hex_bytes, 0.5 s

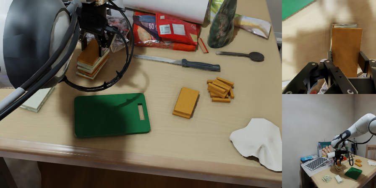R -83 669 738, 0 100 0, -93 0 36, 48. Camera 743, 6 75 66, 100 -8 0

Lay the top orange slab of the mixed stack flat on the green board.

8018056738008008009ED
